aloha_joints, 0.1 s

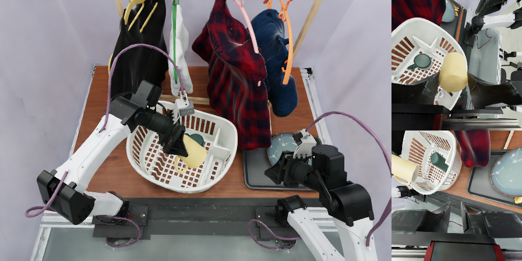R joints 16 28 57 -71 -15 19, 104 -216 248, 62 44 -65, 21 -89 -40, 28. L joints -29 77 78 -61 51 23, 180 64 271, -10 -83 -55, -89 -18 42, 71. Camera -151 30 965, 48 0 -88, 1 -100 1
[-0.498, 1.344, 1.368, -1.065, 0.883, 0.400, 0.81, 0.272, 0.491, 1.003, -1.247, -0.269, 0.327, 0.32]

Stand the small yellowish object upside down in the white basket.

[-0.529, 1.471, 1.564, -1.398, 0.796, 0.691, 0.35, 0.146, 0.589, 0.992, -1.238, -0.140, 0.065, 0.17]
